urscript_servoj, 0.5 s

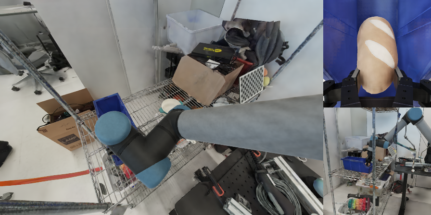R joints -162 -48 93 -149 -95 19, 644 334 89, 25 -1 -97, -3 -100 0, 42. Camera 402 322 597, 53 -36 -76, -54 -84 2
servoj([-2.8194, -0.8397, 1.6208, -2.5920, -1.6574, 0.3383])
rq_move(130)

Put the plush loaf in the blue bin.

servoj([-2.8187, -0.8378, 1.6210, -2.5953, -1.6598, 0.3482])
rq_move(62)
